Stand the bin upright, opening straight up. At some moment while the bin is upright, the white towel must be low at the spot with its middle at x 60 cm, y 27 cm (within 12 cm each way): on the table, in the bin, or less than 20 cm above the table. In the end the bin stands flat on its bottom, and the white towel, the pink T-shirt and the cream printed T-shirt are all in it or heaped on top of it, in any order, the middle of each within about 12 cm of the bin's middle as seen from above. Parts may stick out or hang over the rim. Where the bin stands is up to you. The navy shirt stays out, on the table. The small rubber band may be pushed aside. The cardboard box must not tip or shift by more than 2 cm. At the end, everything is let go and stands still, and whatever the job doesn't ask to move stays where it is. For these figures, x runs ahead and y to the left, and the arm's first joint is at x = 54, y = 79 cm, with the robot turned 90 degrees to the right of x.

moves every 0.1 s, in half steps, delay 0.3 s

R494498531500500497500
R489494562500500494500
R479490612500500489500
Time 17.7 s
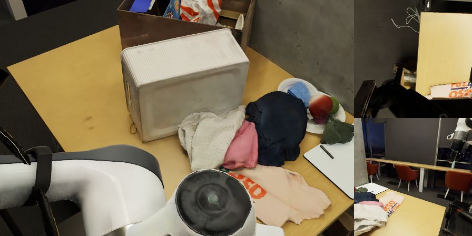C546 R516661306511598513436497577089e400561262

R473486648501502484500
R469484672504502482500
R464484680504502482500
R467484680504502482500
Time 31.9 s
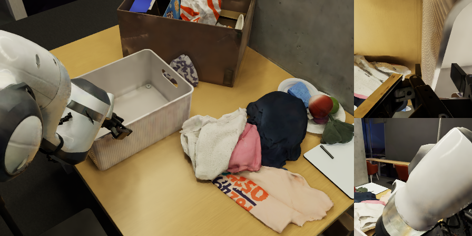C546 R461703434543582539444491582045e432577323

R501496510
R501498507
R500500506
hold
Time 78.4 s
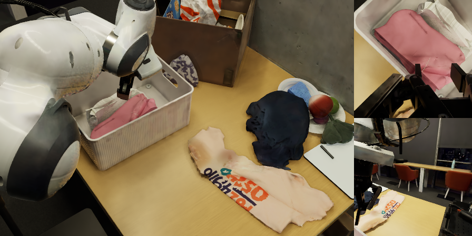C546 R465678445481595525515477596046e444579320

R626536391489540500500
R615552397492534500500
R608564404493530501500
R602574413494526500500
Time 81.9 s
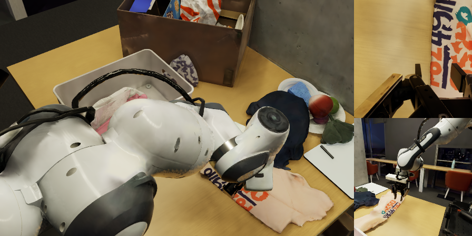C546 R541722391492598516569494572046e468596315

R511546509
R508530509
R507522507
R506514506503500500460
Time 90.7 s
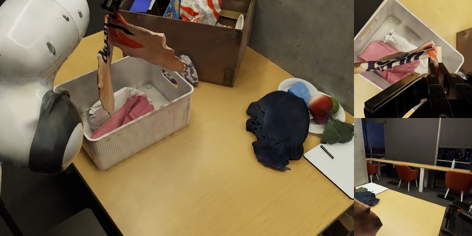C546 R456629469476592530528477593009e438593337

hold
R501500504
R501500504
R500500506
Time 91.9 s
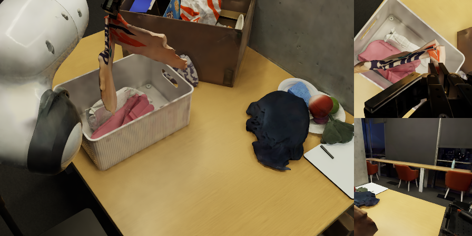C546 R457630469476592530528477593009e438593337

hold
hold
hold
hold
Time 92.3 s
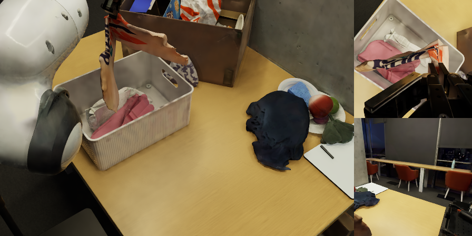C546 R457630469476592530528477593009e438593337

hold
hold
hold
hold
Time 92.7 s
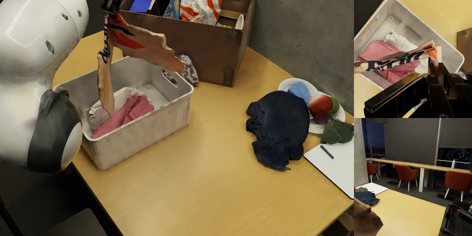C546 R457630469476592530528477593009e438593337

hold
hold
hold
hold
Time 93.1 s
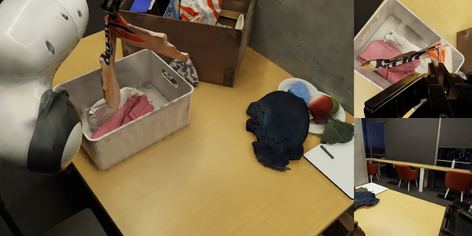C546 R456630469476592530528477593009e438593337

hold
hold
hold
hold
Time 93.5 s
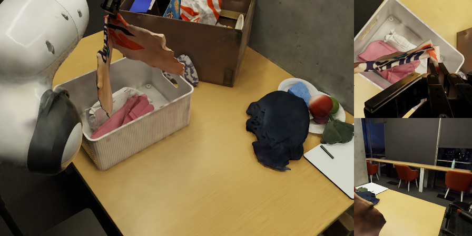C546 R457629469476592530528477593009e438593337

hold
hold
hold
hold
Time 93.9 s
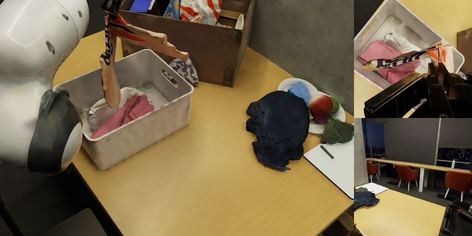C546 R456630469476592530528477593009e438593337

hold
hold
hold
hold
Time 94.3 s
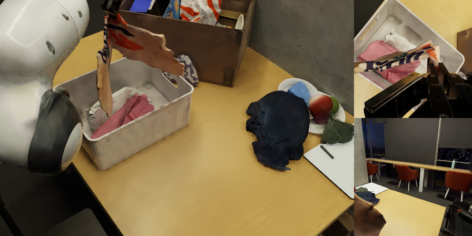C546 R456630469476592530528477593009e438593337

hold
hold
hold
hold
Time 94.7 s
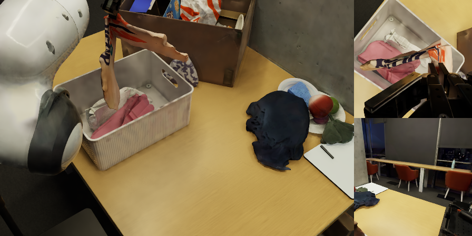C546 R456630469476592530528477593009e438593337

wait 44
R493528507
R487556516
R483592523
R482616530
R486620523
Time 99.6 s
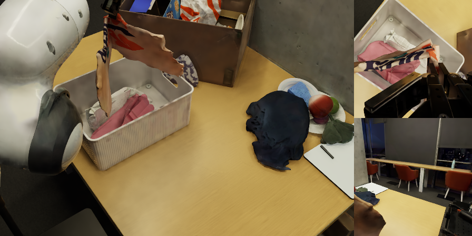C546 R456631470475592530528477593009e438593337

R493612513
R497588503
R501568496
R507558493
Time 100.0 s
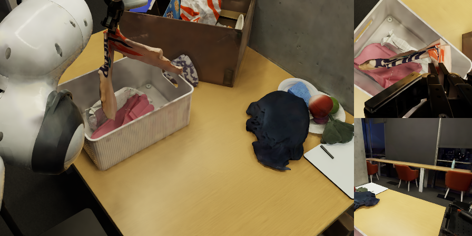C546 R453646474475592529528478593009e438595339

R510560490
R511564489
R513572484
R517562483
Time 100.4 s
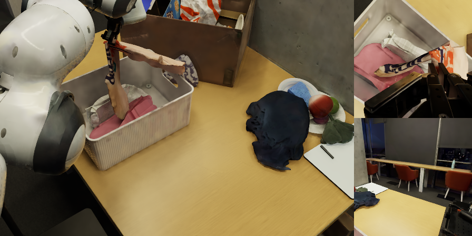C546 R452655475475592530528478593009e439596339

R514542486
R511518489
R507504490
R506502492
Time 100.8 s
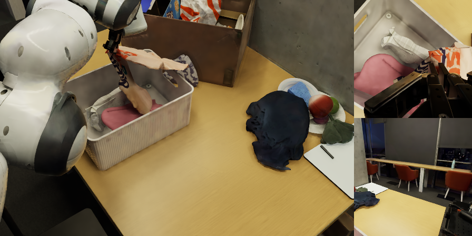C546 R452663475475592529528478593009e439596339

R507502490
R506502489
R504500487
R500498489
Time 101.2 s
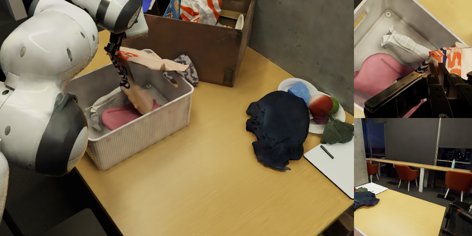C546 R453665475475592530528477593009e439596339

R500498492
R499498496
hold
hold
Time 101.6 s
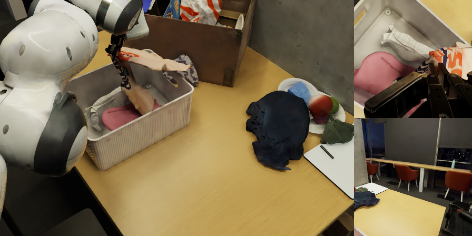C546 R453665474476592530528477593009e440595338

hold
hold
hold
hold
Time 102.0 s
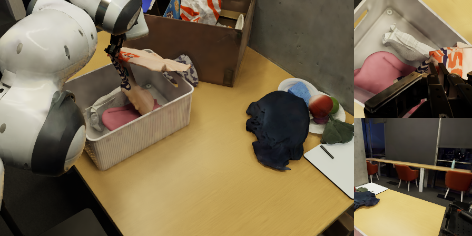C546 R453665473476592530528477593009e439594337

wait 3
R500502503500500500540
R500502503500500500540
R500502503500500500539
R499500504500500500530
R499500504500500500521
R499500504500500500512
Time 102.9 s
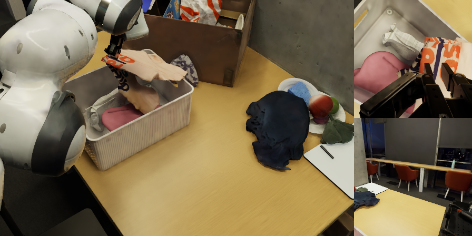C546 R453665473476592530528477593025e439594337

R499500504
R499500504
hold
hold
